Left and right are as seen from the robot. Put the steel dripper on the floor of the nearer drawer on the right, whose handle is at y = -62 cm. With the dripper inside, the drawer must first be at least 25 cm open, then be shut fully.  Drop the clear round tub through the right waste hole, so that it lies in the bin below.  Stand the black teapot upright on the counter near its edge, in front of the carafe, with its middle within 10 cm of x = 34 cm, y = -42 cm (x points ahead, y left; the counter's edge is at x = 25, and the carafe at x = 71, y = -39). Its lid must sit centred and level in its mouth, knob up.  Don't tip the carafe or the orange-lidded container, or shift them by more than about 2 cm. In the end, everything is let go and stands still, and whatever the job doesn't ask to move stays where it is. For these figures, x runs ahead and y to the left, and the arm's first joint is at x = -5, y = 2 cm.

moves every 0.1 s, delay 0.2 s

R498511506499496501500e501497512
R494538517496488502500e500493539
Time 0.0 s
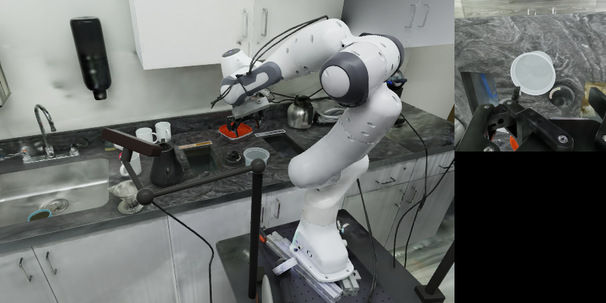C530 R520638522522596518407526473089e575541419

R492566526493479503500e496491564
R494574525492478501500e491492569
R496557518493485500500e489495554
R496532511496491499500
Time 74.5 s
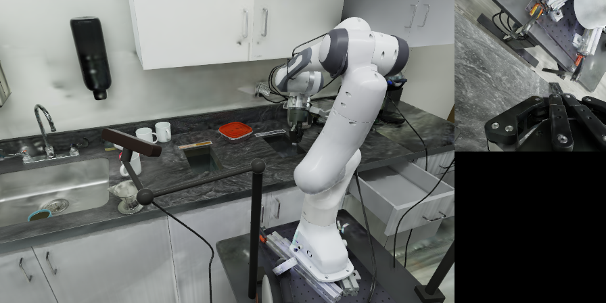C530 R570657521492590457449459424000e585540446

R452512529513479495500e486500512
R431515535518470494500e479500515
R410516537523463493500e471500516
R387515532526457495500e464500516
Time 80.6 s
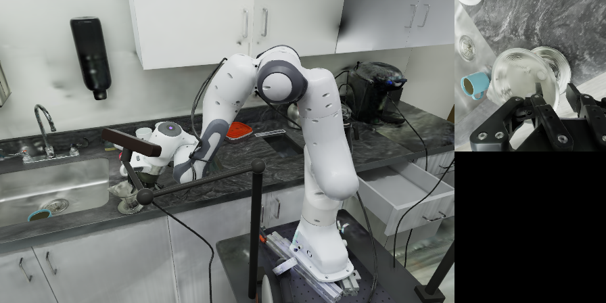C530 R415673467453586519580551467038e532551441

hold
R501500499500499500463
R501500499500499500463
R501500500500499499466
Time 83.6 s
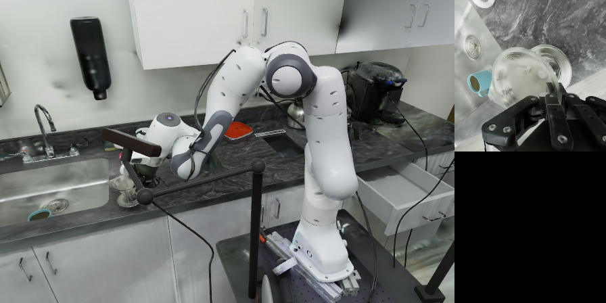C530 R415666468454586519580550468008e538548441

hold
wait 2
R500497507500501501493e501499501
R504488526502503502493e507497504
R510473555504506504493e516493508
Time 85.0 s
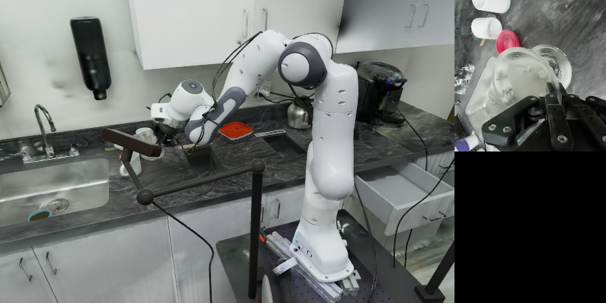C530 R437639527453578541565563456008e556542449

R581464578504513504493e552494509
R607466587502516504493e565497511
R629474586500518505493e575501511
R598483559500513504493e560502508
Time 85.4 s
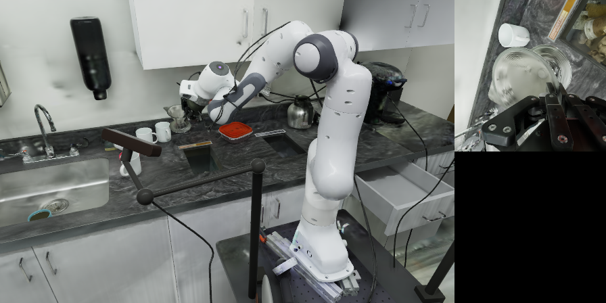C530 R466628557458574553554567449008e571541452

R610491554498513505493e567506507
R616502545496514506493e571511505
R631510547496515507493e576517504
R596510529497510506493e560515503
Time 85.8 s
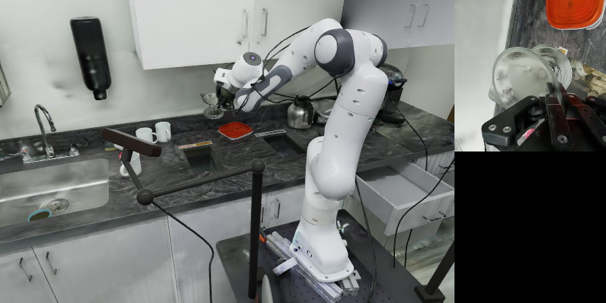C530 R503626577466573559540568439008e588542454

R589518517496509506493e560518501
R577524509495508506493e555520500
R576528508495508505493e551521500
R565526505496507505493e545520499
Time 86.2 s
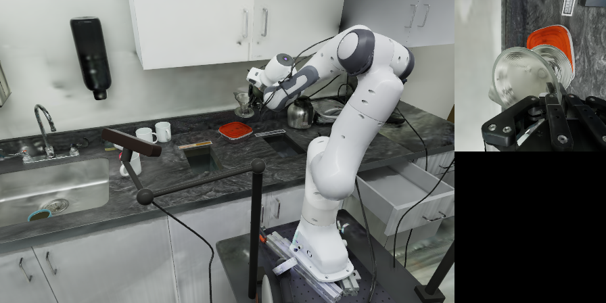C530 R535634585470575559528566430008e603546454

R543518502498504504493e535517499
R520508501499501503493e523512500
R505500502
R499496504
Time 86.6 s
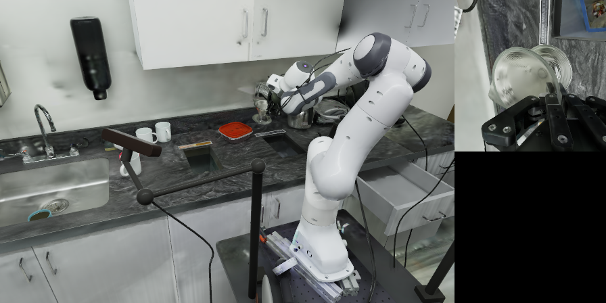C530 R549641585471577557521563425008e612549454

R498495505
R498496505
R498496505
R499496505
R500496505
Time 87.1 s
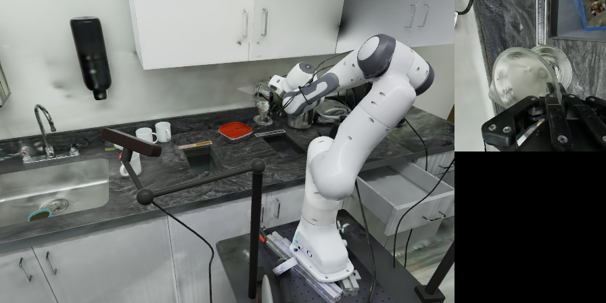C530 R549641584470577556522563425008e614550454

R501496505
R501498504
R501499502
hold
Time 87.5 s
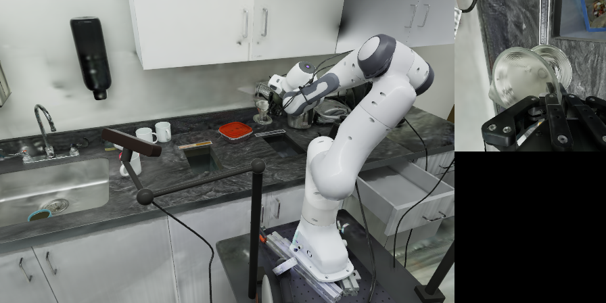C530 R549640586470576557523564427008e614551454

hold
R504499501500502500493e497498499
R517496506500505500493e494495495
R537492512500511498493e488491491
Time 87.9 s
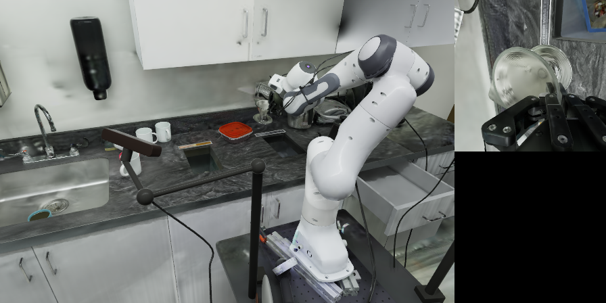C530 R549639586470576557522564427008e614551454

R563487519500517497493e479486486
R587484522500524495493e468481483
R606480522499529494493e456477483
R621480518498534493493e445474487
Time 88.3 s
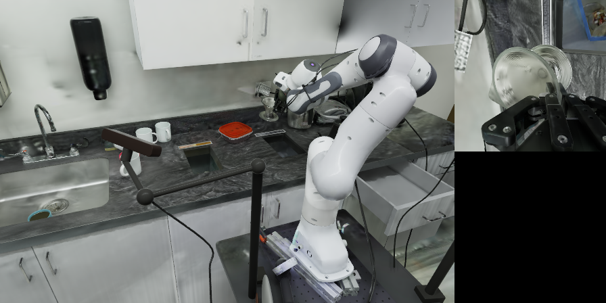C530 R567635592479575563510565425008e611549451

R632481512497537492493e436475495
R640485504496539491493e430477505
R645492495495541491493e428482518
R602501494495530492493e442488522
